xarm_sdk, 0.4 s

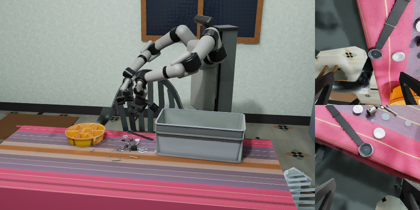R 444 -66 97, 7 62 -78, 99 -11 0, 89. L 409 37 111, 8 -28 -96, 63 76 -17, 89. Camera 922 1757 829, -33 -88 -34, -94 35 0
right.set_servo_cartesian([444.2, -66.4, 96.6, 179.8, -38.5, 84.0])
right.set_gripper_position(843)
left.set_servo_cartesian([408.6, 37.1, 110.8, -170.0, 13.6, 142.4])
left.set_gripper_position(843)

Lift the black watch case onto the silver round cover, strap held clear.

right.set_servo_cartesian([444.2, -66.3, 96.8, 179.8, -38.5, 84.1])
left.set_servo_cartesian([417.3, 53.5, 97.7, -178.1, 7.0, 126.1])
